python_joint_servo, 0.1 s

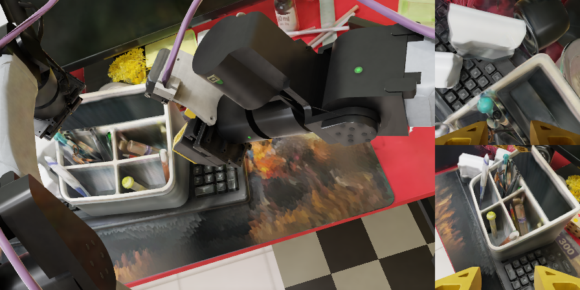R joints 63 83 74 -23 6 1, 214 134 274, 47 71 -53, 85 -53 3, 29. L joints 9 93 84 -58 -14 -31, 367 349 194, 35 30 -89, 68 -73 2, 22. Camera -110 45 735, 53 11 -84, -21 -94 -26
right.servo_j([1.103, 1.442, 1.284, -0.405, 0.096, 0.021])
right.gripper.move(0.029)
left.servo_j([0.163, 1.621, 1.474, -1.008, -0.246, -0.544])
left.gripper.move(0.022)

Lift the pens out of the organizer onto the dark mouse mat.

right.gripper.move(0.028)
left.servo_j([0.182, 1.672, 1.527, -1.048, -0.281, -0.587])
